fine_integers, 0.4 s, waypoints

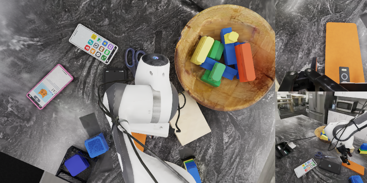R 347 156 46, -70 -6 -72, -9 100 0, 88. Camera 499 204 972, -1 -1 -100, 25 -97 0
34735,15642,4559,1078,-23657,442,8794

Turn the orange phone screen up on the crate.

34101,16648,2923,749,-23523,230,8818
